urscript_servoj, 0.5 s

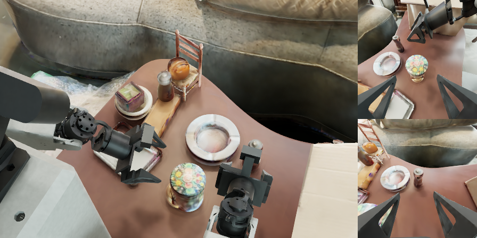R joints 21 -9 2 122 -7 -45 1, 480 -211 159, 81 10 -57, 12 -99 -1, 76. L joints 40 55 -79 -122 46 26 5, 395 -17 199, 24 -77 -60, -96 -29 -1, 90. Camera 21 -259 1095, 48 24 -85, 42 -91 -2
servoj([0.3747, -0.1514, 0.0398, 2.1272, -0.1176, -0.7798, 0.0150]) # right
rq_move(39) # right
servoj([0.6976, 0.9641, -1.3765, -2.1339, 0.8054, 0.4543, 0.0835]) # left
rq_move(0) # left

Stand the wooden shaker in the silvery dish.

servoj([0.2970, -0.1178, 0.0597, 2.0593, -0.1218, -0.8151, -0.0497]) # right
rq_move(38) # right
